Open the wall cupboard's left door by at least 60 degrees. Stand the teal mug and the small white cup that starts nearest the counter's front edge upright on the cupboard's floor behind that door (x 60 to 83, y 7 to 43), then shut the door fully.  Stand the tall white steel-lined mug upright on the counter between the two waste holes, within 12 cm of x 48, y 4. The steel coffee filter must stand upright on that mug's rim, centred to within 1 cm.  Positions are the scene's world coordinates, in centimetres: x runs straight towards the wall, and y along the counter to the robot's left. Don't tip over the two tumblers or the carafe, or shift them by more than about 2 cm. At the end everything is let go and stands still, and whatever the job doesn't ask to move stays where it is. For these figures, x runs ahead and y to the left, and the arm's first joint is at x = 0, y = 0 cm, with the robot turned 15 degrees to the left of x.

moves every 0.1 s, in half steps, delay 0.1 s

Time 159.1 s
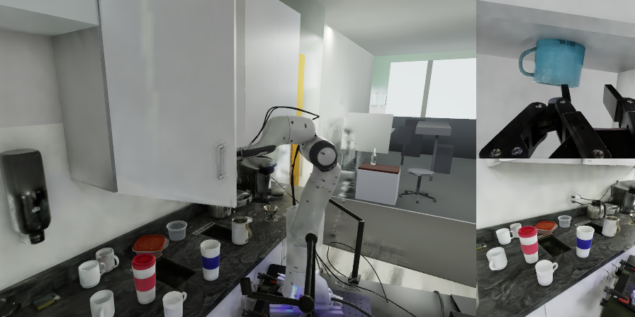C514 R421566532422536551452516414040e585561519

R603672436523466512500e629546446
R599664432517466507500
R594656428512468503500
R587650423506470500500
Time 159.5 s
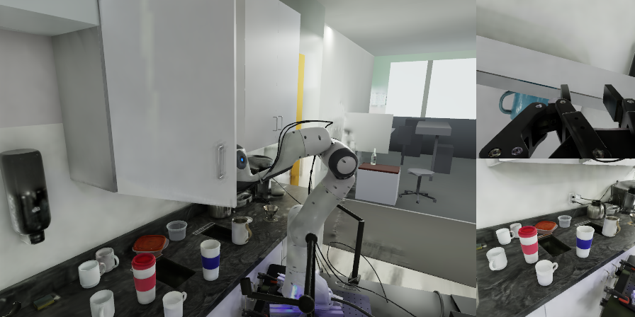C514 R434593521413528541466526410040e600566514

R580644418501470498500
R573642415495472496500
R566640410492474493500
R557640406487476488500
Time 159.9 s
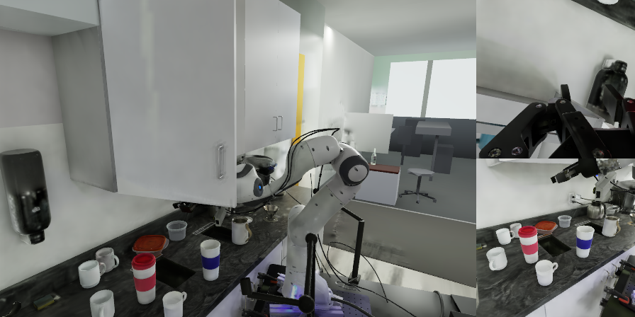C514 R444617510409530530479528407040e607569511

R550640397484476487500
R540640389479478483500
R530646383476478480500
R519650378474482474500
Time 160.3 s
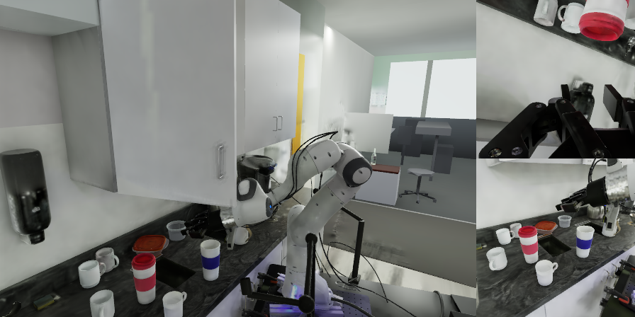C514 R452639496409538519489523403040e605568511

R508656378471484471500
R496654382471488469500
R483648381471490469500
R471634389473492472500
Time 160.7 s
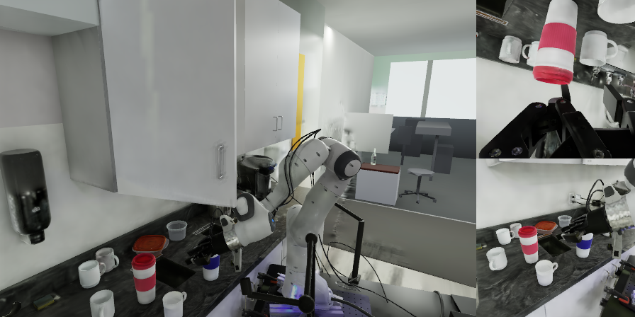C514 R456662483414551509497513401040e591563513

R462622396476492475500
R457604414480494479500
R454588428483496483500
R458564444487496488500
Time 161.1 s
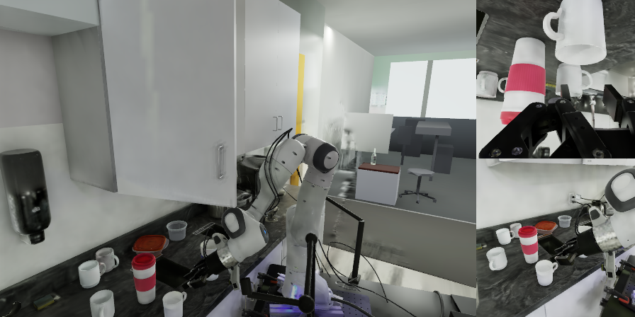C514 R453677473420560503500504400040e571560514

R461544456490496492500
R470524467493496497500
R478510474494498498500
R485502479
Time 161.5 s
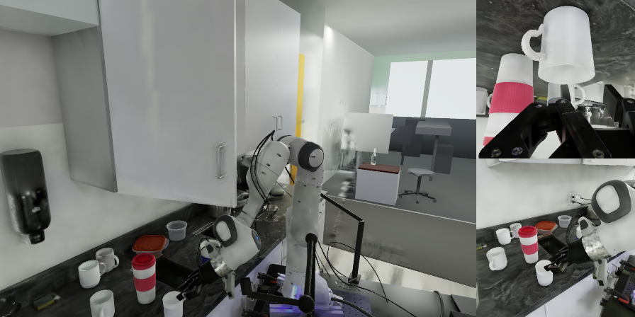C514 R449683470422563500501502400040e560560514

R488498482
R491498486
R491498486
R493500486
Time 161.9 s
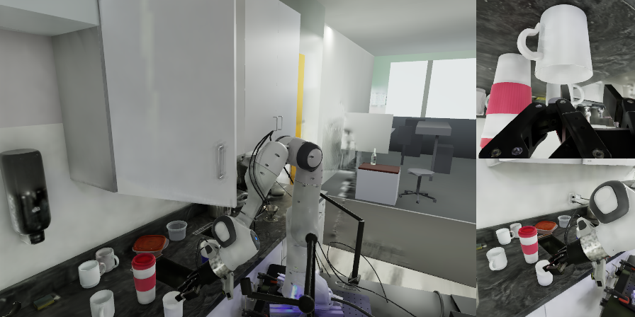C514 R448683469422562500501501400040e559561514

R496502490
R498502495
hold
hold
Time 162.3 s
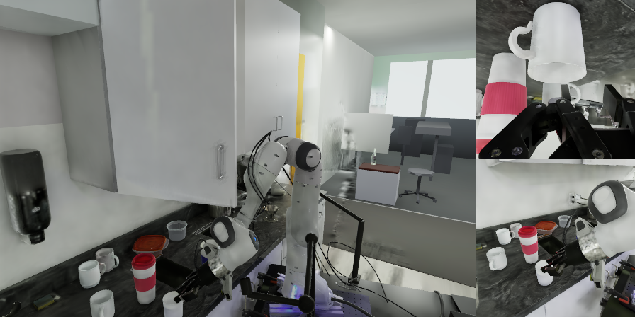C514 R448683467422563499501500400040e558561514

hold
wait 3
R494510500
R486520498
R470540499
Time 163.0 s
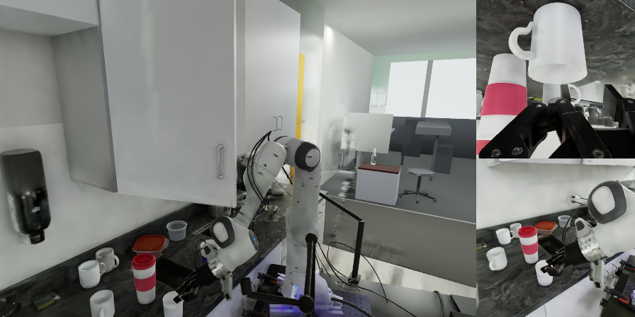C514 R448683467422563499502500400040e556561514

R456556497
R452560496
R455560495
R464546494
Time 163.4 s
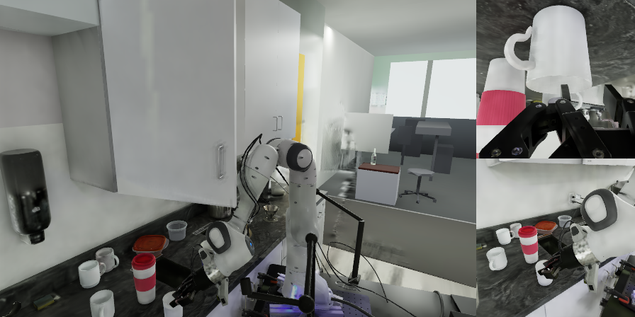C514 R443690467422563499502500400040e548563514

R472532495
R482518497
R487506499
R493502501499500502460
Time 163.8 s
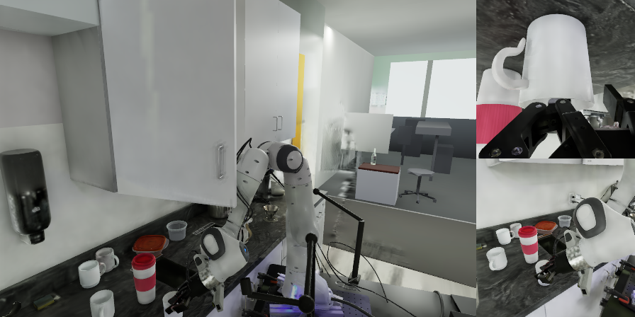C514 R440694467423564499502500400040e542565514

R495498502499500502460
R495498502499502502462
R497500503499502502472
R499502504499502502482
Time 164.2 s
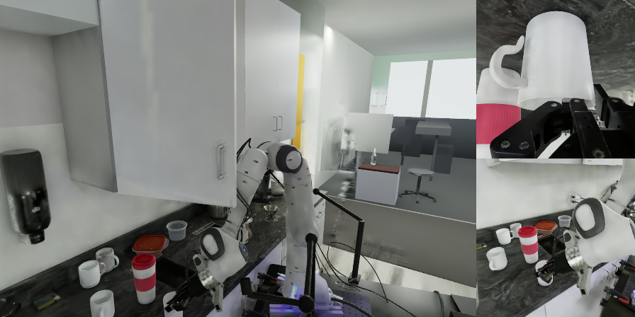C514 R439694467422563499502500400012e541565514

R501504503500500500488
R501504503500500500488
R503504503500500500488
R503494503
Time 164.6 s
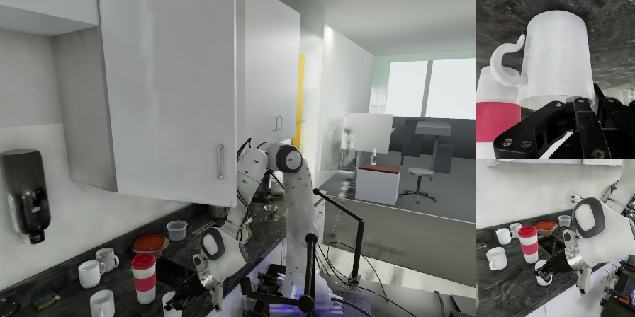C514 R439693467422563498502500400011e541565514

R503482503
R503458503
R504434501
R504426501
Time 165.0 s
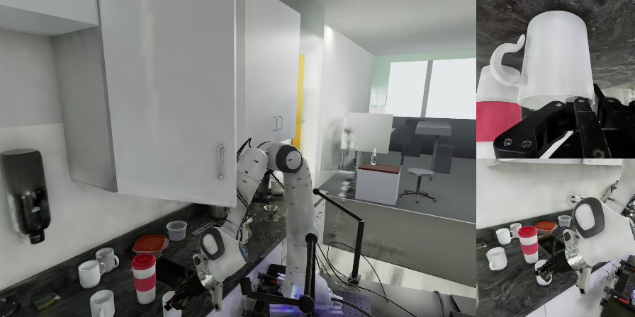C514 R439693467422563499501499400011e542565515

R504420500
R505434498
R507450499
R508464501
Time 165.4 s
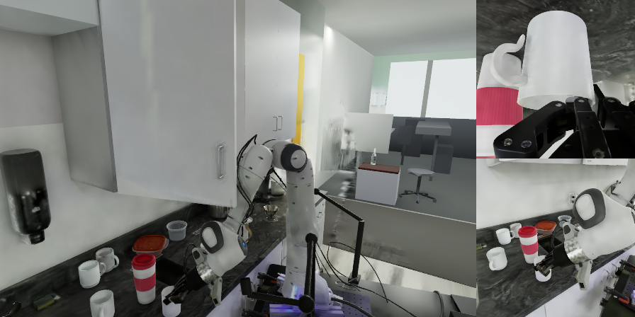C514 R438686467422562498501498400011e546563515

R510472502
R510474502
R509474504
R507478503
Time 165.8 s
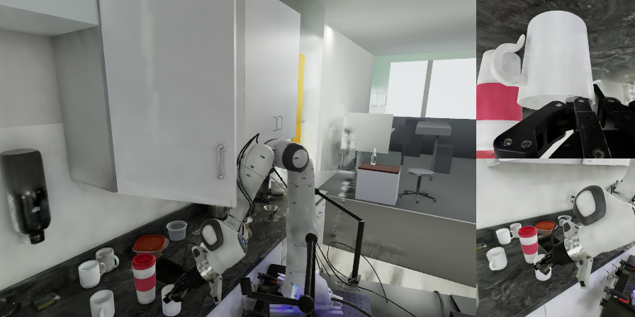C514 R438684466422563498501499400011e548563515

R505486504
R503496503
hold
R498506499
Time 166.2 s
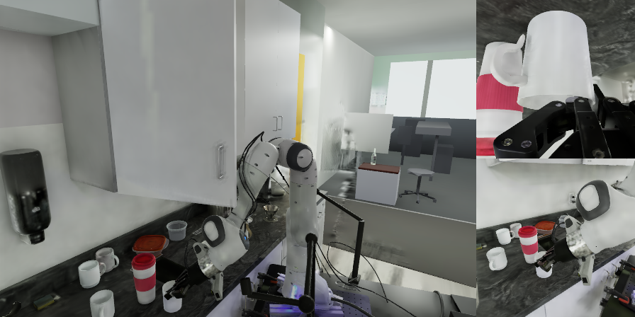C514 R440682467422562498502500400011e551562515

R496506499
R496506499
R496506499
R496506499
R496504499
R496504499
R496504499
R498490506500502500490
R499476513500504500490
R506442543501510503490
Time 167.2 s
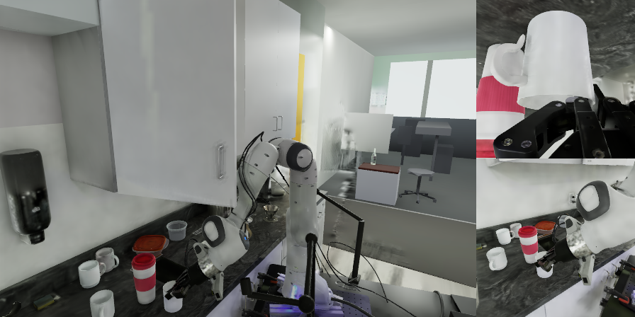C514 R439682468422563500500500400011e553562515

R516408573502516505490
R525378603503522508490
R539360623504526510490
R546356633506526513490
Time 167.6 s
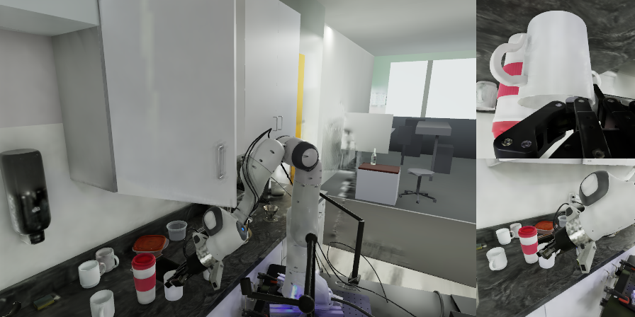C514 R439671479423564507490500400011e563561516

R551356635506528513490
R552360633504528510490
R552364629504526510490
R548364623503524508490
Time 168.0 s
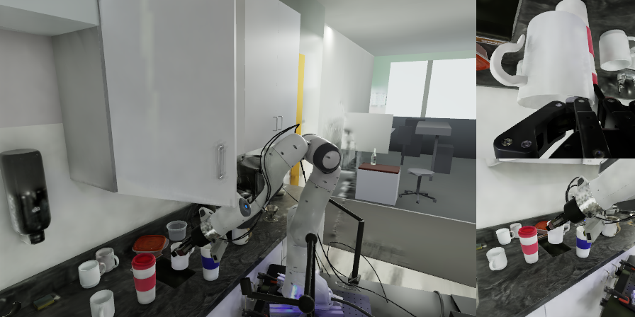C514 R442651498423561520476500403011e585561517

R546364616503524508490
R539358606503524503490
R532352597502524501490
R521344582500522496490
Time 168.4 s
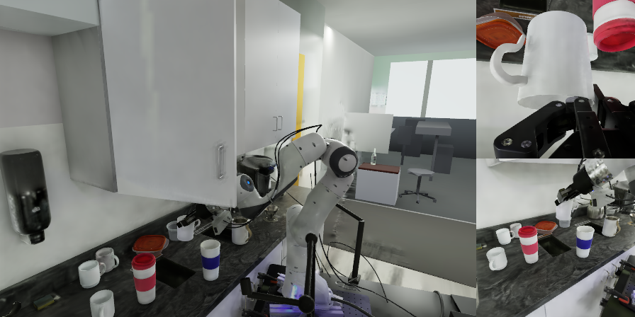C514 R445629515424558529464499407011e601566521

R508334572499520493490
R495330565499518493490
R487330559499516491490
R481332563499516491490
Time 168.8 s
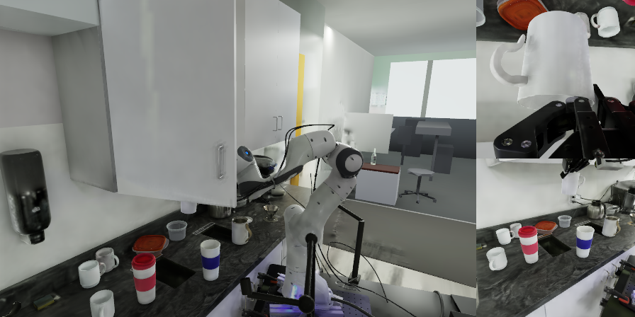C514 R445604526427559534455497411011e607568527

R479336567499516491490
R473340573501518492490
R468346580501518492490e429468489
R461356586503520493490e416466484
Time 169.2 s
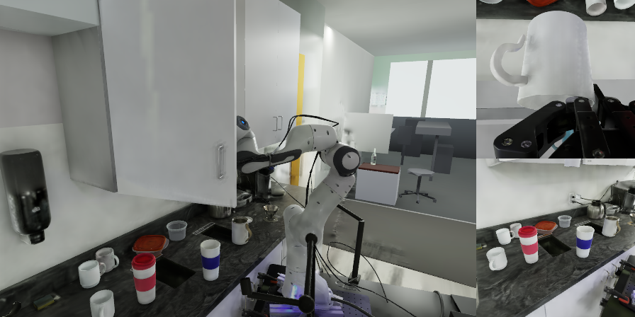C514 R444578538430560539449497414011e604567529

R455364596503522493490
R446390603503522493490
R440414605501522492490
R428452609499522491490
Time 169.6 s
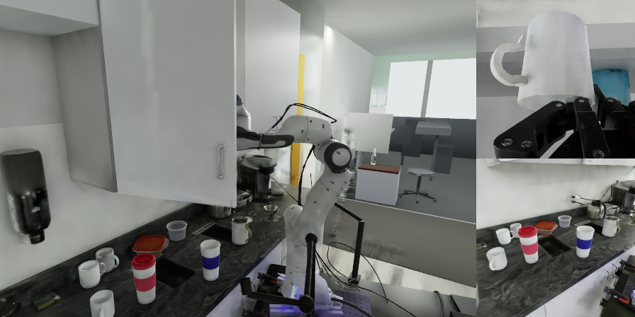C514 R440559553434559546441498419011e594563528

R418478612499520491490
R406502611499518491490
R396512609499514491490
R395514594499510493490
